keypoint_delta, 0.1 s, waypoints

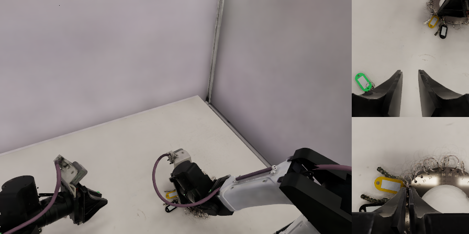R 18 684 408, -35 64 68, 88 -4 48, 6. L -207 581 320, 67 34 66, 73 -13 -67, 21. Camera 714, 0 66 75, 100 0 0

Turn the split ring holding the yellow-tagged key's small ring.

R492503497512481523504483514 L527518545519517449541509456
